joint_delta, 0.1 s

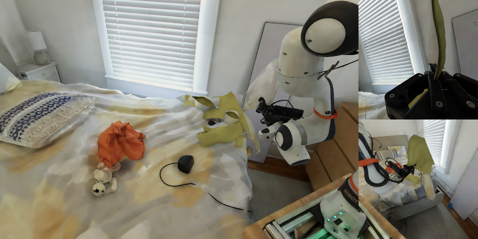R joints 40 36 -28 -159 -145 75 33, 515 -74 287, 93 -25 26, -19 -95 -24, 5. Camera -68 646 712, 75 -35 -56, -40 -91 4

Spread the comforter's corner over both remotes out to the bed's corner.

R479487435484416472583495
